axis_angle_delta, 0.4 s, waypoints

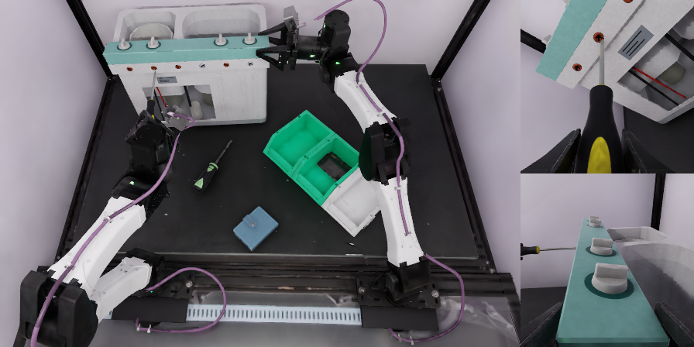R 540 51 311, 4 100 3, 100 -4 -1, 57. L 331 312 269, 92 35 -21, 3 -57 -82, 26. Camera -176 22 955, 47 3 -88, 4 -100 -1

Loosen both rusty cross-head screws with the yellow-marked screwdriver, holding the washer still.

right rotation: 0.77 0.42 0.48 0.1; gripper: 5.1
left position: 0.4 0.3 0.4; rotation: 0.79 0.37 0.49 0.2; gripper: 1.5
